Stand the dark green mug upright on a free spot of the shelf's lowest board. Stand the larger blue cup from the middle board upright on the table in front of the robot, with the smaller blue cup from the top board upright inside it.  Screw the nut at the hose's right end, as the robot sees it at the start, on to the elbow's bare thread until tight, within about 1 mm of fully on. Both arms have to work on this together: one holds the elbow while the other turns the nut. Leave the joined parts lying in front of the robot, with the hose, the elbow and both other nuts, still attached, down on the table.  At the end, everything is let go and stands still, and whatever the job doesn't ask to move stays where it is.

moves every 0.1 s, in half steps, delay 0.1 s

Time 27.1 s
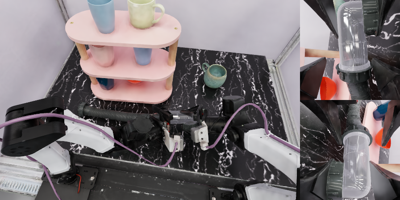C556 R529661335409536520483423562063 L520660340581526553508584447087

R504500499496502501490 L469470440
R501504496490502501490 L461466429496496501500
R498508488479502507490 L442472440492492501500
R496512484469502511490 L426484454486488504500
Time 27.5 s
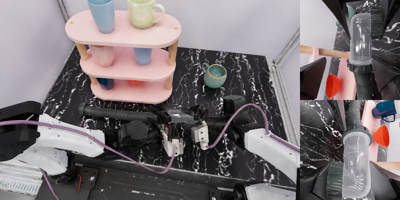C556 R530661336409537521484424563063 L518647331583518553515584448087

R496510486471502510490 L436514475487488508500
R493514481463500512490 L434516492485486506500
R491516477458500514490 L434518504483484507500
R488516475456500517490 L430514504481484505500
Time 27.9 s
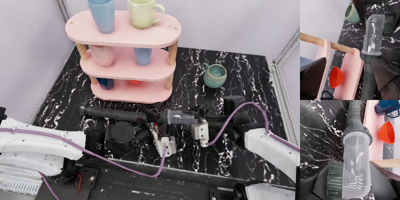C556 R531663335409537521488431571063 L510639329580516558523581446087

R488514475454500519490 L427496509479484497500
R486510474452500519490 L428488517479482495500
R486510474452498519490 L433488522479482495500
R486510472453498521490 L435480526479480493500
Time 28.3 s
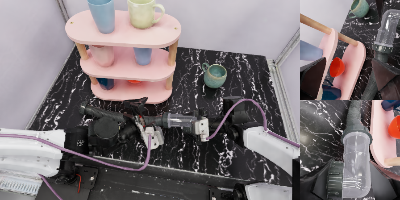C556 R531665333409536518494444582063 L499632331576514564534575443087

R486510472453498521490 L441468525478482489500
R485512470451498522490 L445466524478482489500
R483512470453498521490 L448466528476484489500
R483514470451498522490 L452468527476484489500
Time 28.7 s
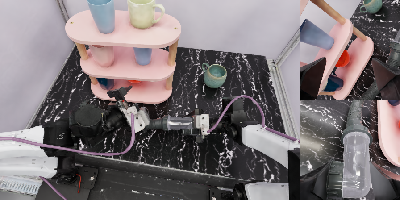C556 R530668332407534514499460591063 L489621336569510571549566443087

R483514470453498521490 L457474527476488489500
R485516468453498523490 L461472524476490489500
R485518466451498524490 L465470525476492487500
R486520464453498523490 L469470525476492487500
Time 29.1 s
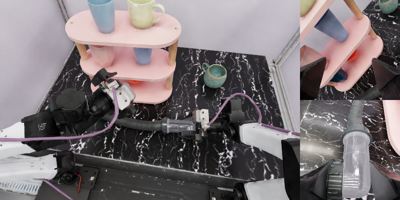C556 R530670332406531513505476597063 L479611343561509579562556445087

R488526457449496522490 L474468528476494485500
R487530453449496522490 L478470530473494484500
R487530451449496522490 L480470529473494484500
R489528451453496521490 L485470533473496484500
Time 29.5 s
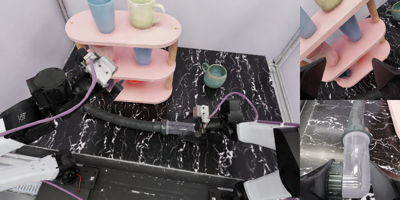C556 R529674330404528510509494599063 L470599349553506585575543450087

R489522455459496522490 L491476538471496484500
R490518461463496522490 L494480539472496486500
R488516461470494519490 L494476541471496484500
R490516463474492516490 L496472543473498482500
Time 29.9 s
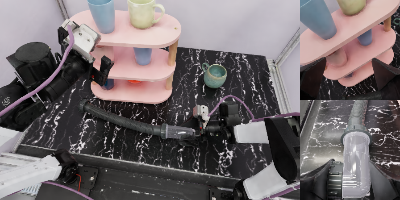C556 R529677329403523509511507599063 L465590356546508589583532454087

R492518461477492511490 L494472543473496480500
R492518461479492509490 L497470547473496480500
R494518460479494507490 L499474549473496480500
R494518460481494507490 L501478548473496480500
